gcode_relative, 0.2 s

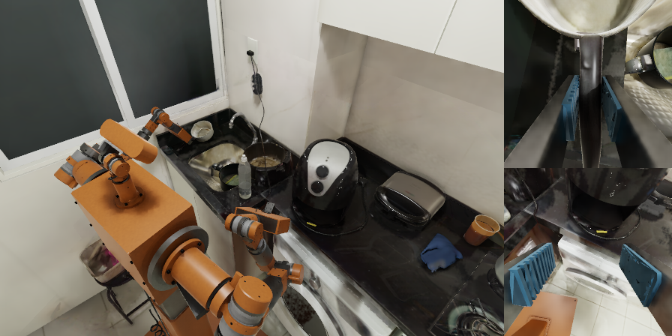R 368 -185 193, 74 1 -67, 18 -96 19, 60. L 586 600 42, 49 -3 -87, -5 -100 0, 19. Camera -150 -525 985, 56 49 -67, 65 -76 -1

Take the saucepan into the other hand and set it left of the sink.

T1 G91 G1 X0.0 Y0.0 Z0.0 A0.0 B0.0 C0.0 S59.5
T2 G91 G1 X0.3 Y0.2 Z-7.4 A-0.1 B0.0 C-0.1 S0.0
